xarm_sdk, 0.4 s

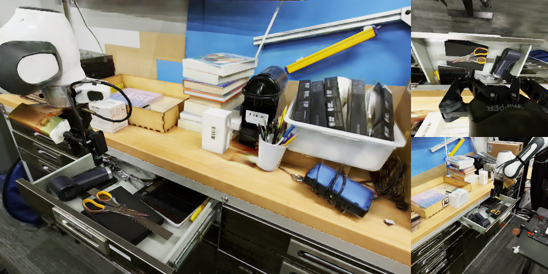R 460 140 380, 9 5 -99, -6 100 5, 80. Camera 175 -380 730, 76 45 -47, 52 -85 4
arm.set_servo_cartesian([459.5, 140.0, 380.0, 177.4, 5.1, -176.8])
arm.set_gripper_position(768)

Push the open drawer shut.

arm.set_servo_cartesian([393.8, 115.0, 353.0, 179.9, 3.6, -177.2])
arm.set_gripper_position(762)
